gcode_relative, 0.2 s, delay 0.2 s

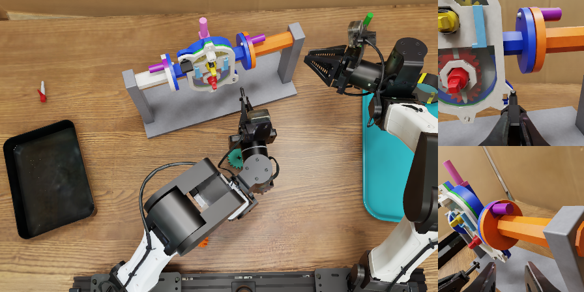R 465 -150 219, 44 90 -7, 80 -42 -43, 23. L 387 -8 151, 99 14 5, 14 -99 -4, 8. Camera 30 42 908, 33 2 -94, -2 -100 -2

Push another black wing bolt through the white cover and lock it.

T1 G91 G1 X0.4 Y-4.7 Z-17.5 A-3.7 B-10.0 C-2.4 S23.2
T2 G91 G1 X3.8 Y0.6 Z2.1 A-0.1 B-0.3 C-0.4 S0.0
